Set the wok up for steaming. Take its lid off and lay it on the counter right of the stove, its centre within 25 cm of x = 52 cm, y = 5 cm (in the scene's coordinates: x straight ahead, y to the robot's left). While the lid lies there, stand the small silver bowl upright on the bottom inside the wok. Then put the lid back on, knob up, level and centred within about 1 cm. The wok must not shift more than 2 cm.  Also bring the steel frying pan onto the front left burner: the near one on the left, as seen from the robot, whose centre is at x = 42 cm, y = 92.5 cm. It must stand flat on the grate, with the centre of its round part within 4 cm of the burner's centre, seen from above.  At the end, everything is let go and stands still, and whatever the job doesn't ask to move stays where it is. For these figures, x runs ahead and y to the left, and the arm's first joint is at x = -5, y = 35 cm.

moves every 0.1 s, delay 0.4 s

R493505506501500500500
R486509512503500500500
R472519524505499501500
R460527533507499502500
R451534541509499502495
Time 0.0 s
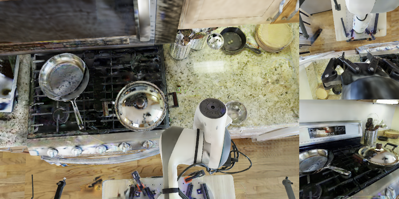C576 R549754265508596474401510507088e524697166

R446538545510500502495
R444540546510500502495
R443540546510500502500
R443539547510500502500
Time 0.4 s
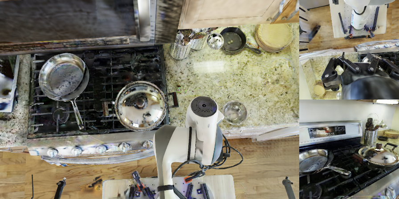C576 R538762275507598482400508504084e524695169

R443539547510501503500
R443539547510501503495
R443539547510501503495
R443539547510500503495
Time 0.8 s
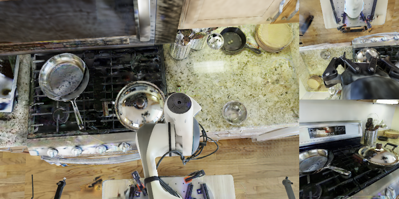C576 R523772288506599492400507503080e524693174

R442540547510500503500
R446538545509500503500
R449536542508501503500
R459528535506501503500
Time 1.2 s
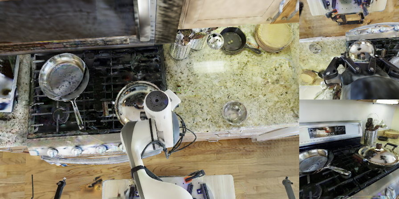C576 R507783302504600504400504502075e523690184

R467520530505501502500
R477512523504501501500
R484507518503501500500
R490503512
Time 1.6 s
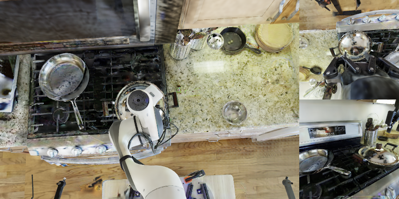C576 R491795314502599513400501501073e521688196

R494500508
R497498505
R498498504
R498498503
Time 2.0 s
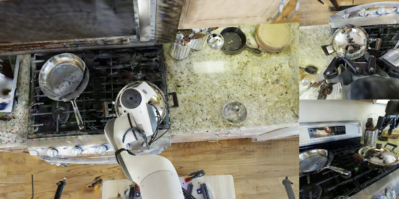C576 R486799319500599516400500501073e520688204

R498499502
R499499502
R499500501
hold
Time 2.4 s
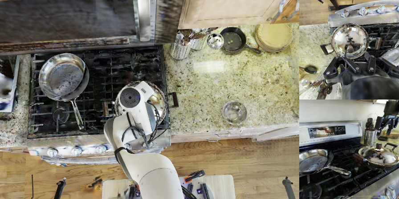C576 R485798320501599517400500501073e520688205

hold
hold
hold
hold
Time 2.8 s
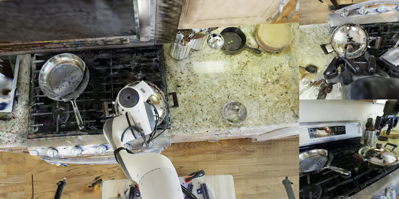C576 R485798320501599517400501502073e519688205

R504508503
R508516506
R513529510500500500495
R518540513500500500495
R518543512
R516541510
R511533507
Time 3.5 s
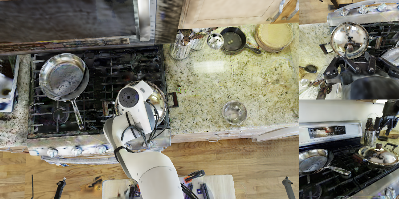C576 R486802322501598518400500501070e519688209

R508526504
R507518502
R507513502
R508510501500501500495
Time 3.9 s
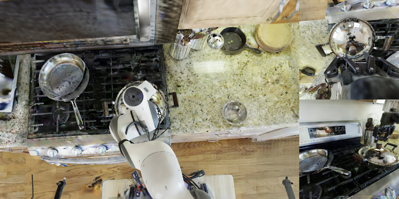C576 R488814325500599517400500501068e519689218

R508508501500501500495
R508506501
R508505501
R508503500
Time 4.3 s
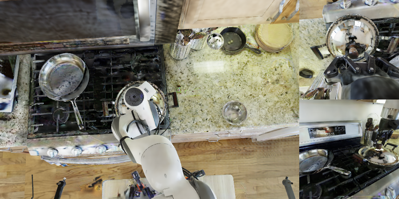C576 R488818326500599517400500501065e519690222

R508501500
R508500500
R508499500
R508499500501501500460
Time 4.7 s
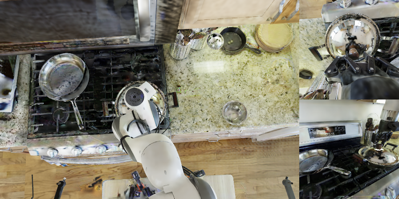C576 R488820326500599517400500501063e519690223

R507499500501501500460
R505499498500500500460
R503499497500500499460
R501498497500499500460
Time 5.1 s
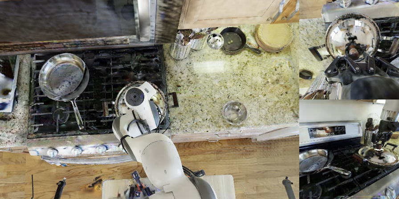C576 R489820327500599517400500502055e519690223

R501498496500499500460
R501498496500499500460
R501498497
R500498498
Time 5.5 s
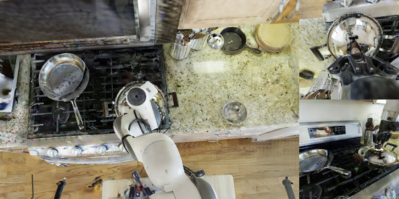C576 R490820327500599517400500502041e519690223

R500498499
hold
hold
hold
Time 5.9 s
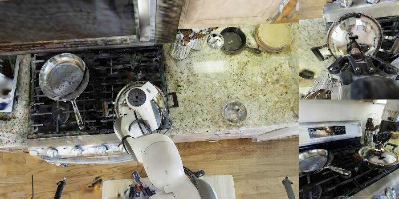C576 R490820326500598517400500502041e519690223

hold
hold
hold
hold
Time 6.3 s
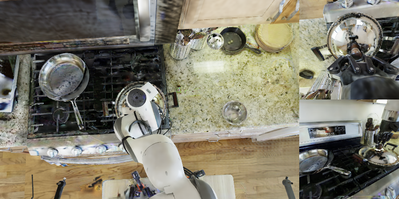C576 R490820326500598517400500501041e519690222

hold
hold
R499488501
R499477501
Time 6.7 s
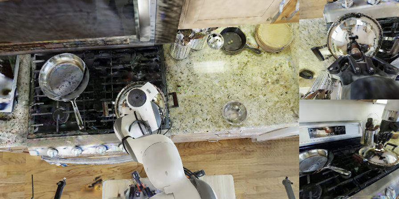C576 R490820326500599517400500501041e519690222

R503462502
R506451503
R515454505500505499490
R523461506500510499490
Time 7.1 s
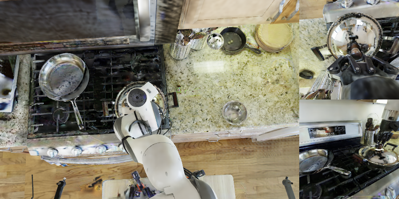C576 R490818326500598517400499501041e519690220

R537476511499518499490
R549488515499526500490
R560496520499531500490
R567500523499533499490
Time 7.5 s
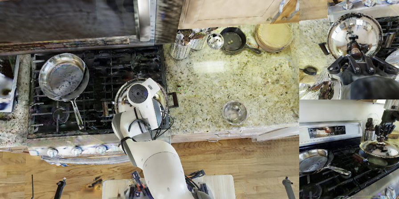C576 R493805327501598518400500504041e520688214

R570502526499534498490
R570504528499535498490
R570505529498535498490
R570506530498535498490
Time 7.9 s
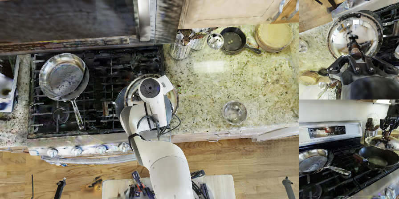C576 R509800330504598517405498530041e522688212

R571506531498535498490
R571507531498535498490
R572507531498535498490
R572507531498535498490
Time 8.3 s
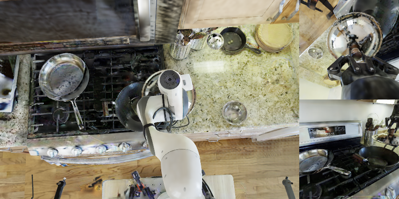C576 R530800336509599515420498560041e525689217

R568511530498534498490
R564515529498534498490
R553524526498529497490
R544532523498524497490
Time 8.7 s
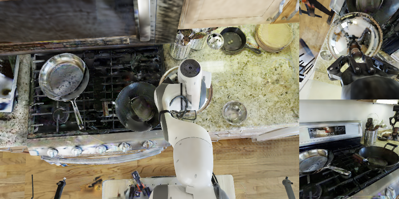C576 R551800343512599510445498584041e529691226

R532549518498516497490
R525563515498509497490
R517576513499505497490
R512583512499503497490
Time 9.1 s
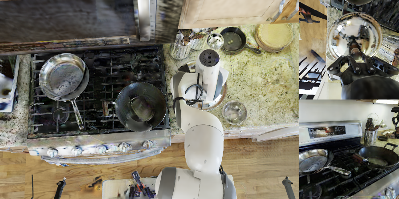C576 R567803348514599506472498596041e533695236

R508577509499503497490
R506568507500502497490
R506552506500502497490
R505540506501502497490
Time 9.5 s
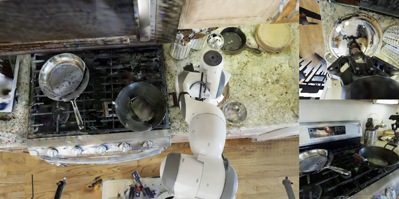C576 R572820350514599504478500597041e536700246

R505530506501502496490
R505524506501501496490
R504521505500501497490
R503519505500501497490
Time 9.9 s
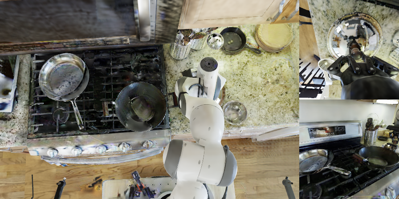C576 R572838351514599503478500598041e538707254

R503517505500501497490
R503515505500501497490
R503513505500501497490
R503512505500501497490
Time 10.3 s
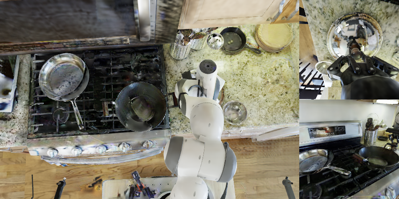C576 R573841351514599503478500598041e539708256

R503511505501501497490
R503511505501501497490
R503510504500501497490
R501507503
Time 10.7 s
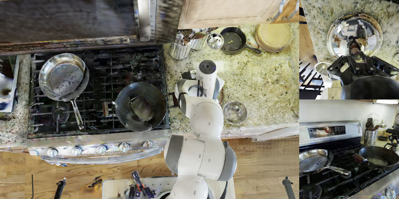C576 R573842351514599503478500598041e539709257

R501503502
hold
hold
R500500498
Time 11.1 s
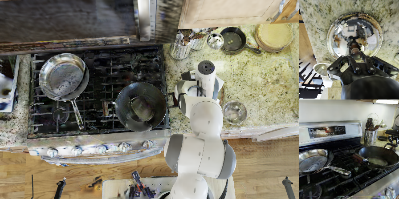C576 R573845352517599503479500598042e539710258

R500500498
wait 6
R500500498500500500523
R500500498500500500523
R500500498500500500523
R499500498500500500516
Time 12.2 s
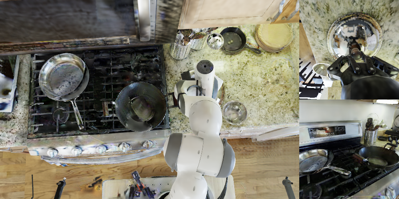C576 R573845353517598503479500598041e539711259

R498488498500500500507
R497477498
R498463494
R499453489
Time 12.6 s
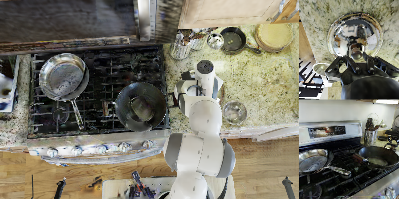C576 R574845353517598503479500598065e539710258

R504458479502506502500
R508467471504511503500
R517481455508519504494
R524491444511525505494
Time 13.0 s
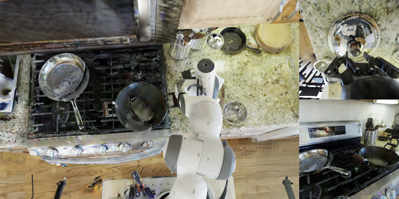C576 R574837353518598504480500598065e538708255

R529496436514528506492
R531497431515530506500
R531495430516531506491
R530493431516531506500
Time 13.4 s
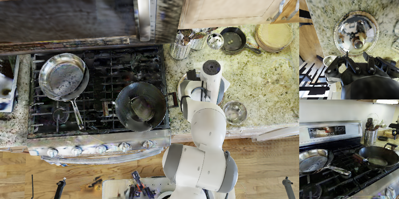C576 R580829345518598507495494600058e538701247

R528492435516530505494
R527491439516529505500
R521492450513524504500
R516492460511520503500
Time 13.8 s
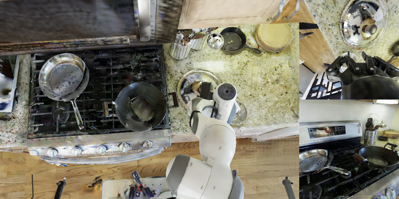C576 R593830325517597515526481595049e539696236

R510493474508514502500
R507493483507510501500
R504494491505506501500
R503495495503504500500
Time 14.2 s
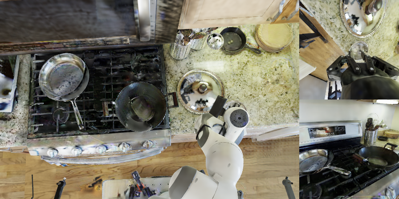C576 R602829308518596522551471581046e540692227

R502495498502502500500
R503495499
R503495499
R503495499
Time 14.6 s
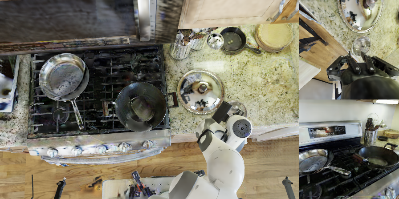C576 R603829305519595524556469577046e539691224

R502496499
R501497499
hold
hold
hold
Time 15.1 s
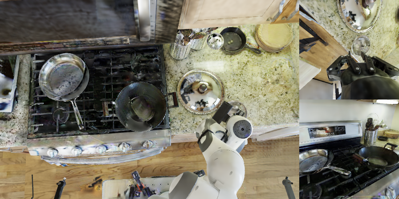C576 R603828304519595525557468576046e539691224

hold
hold
hold
hold
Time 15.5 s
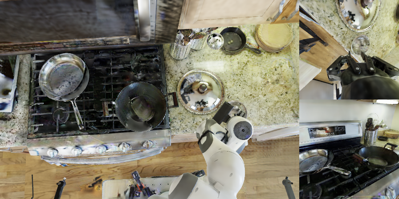C576 R603828304519595525558468575046e539691223

hold
R501512501
R501524503
R502540505500499500494
R504552507499499499494
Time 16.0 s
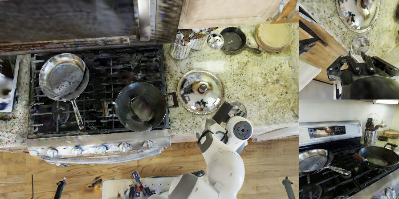C576 R603828304519595526558468575046e539691224

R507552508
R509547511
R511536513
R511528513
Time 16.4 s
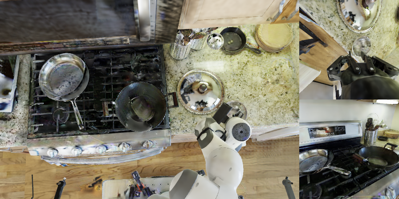C576 R602834305519594527557467575040e541693229

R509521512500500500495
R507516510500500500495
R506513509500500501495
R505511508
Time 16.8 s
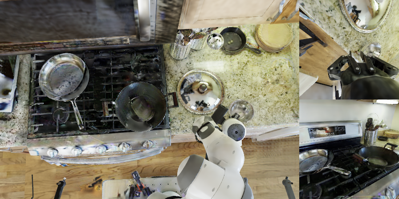C576 R603845306520595526557468576040e547698237

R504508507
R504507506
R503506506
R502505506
